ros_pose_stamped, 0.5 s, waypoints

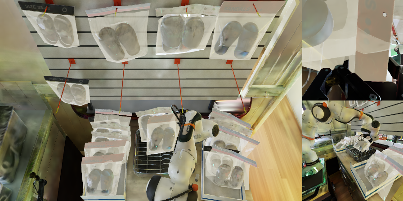R 790 -151 232, 60 54 -59, 68 5 73, 67. Camera -16 2 1504, 59 2 -80, 3 -100 0
pose: {position: {x: 0.7901, y: -0.1513, z: 0.2320}, orientation: {x: 0.528, y: 0.719, z: 0.442, w: 0.093}}
gripper: {position: 0.0671}

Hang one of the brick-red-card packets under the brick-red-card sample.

pose: {position: {x: 0.7871, y: -0.1502, z: 0.2328}, orientation: {x: 0.528, y: 0.719, z: 0.441, w: 0.094}}
gripper: {position: 0.0130}
